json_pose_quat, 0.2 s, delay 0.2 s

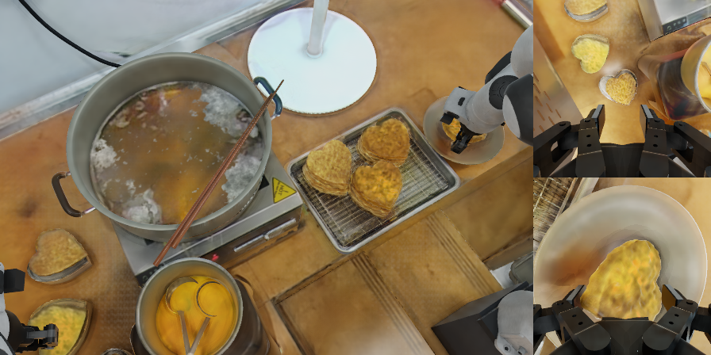R 454 -600 70, 14 -25 -96, 47 -84 28, 85. L 421 458 422, 0 0 -100, -39 -92 0, 40. Camera 196 171 1182, 34 -20 -92, -51 -86 0
{"right": {"position": [0.454, -0.600, 0.070], "rotation": [0.138, 0.958, 0.249, 0.039], "gripper": 0.085}, "left": {"position": [0.421, 0.458, 0.422], "rotation": [0.000, -0.980, 0.201, 0.000], "gripper": 0.040}}

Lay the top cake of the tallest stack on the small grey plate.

{"right": {"position": [0.448, -0.588, 0.065], "rotation": [0.142, 0.959, 0.242, 0.036]}}
